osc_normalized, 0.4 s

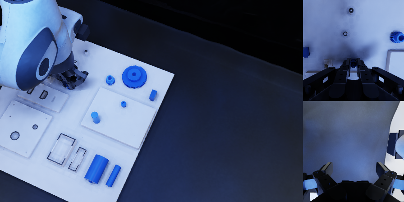R 322 -254 298, -3 0 -100, -100 0 3, 85. L 480 302 33, 0 0 -100, -7 -100 0, 12. Camera 196 -13 787, 37 13 -92, 33 -94 0

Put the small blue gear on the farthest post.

[0.000, 0.000, 0.000, 0.000, 0.000, 0.000, -1.00, 0.003, 0.080, 0.185, -0.001, -0.004, -0.001, 1.00]
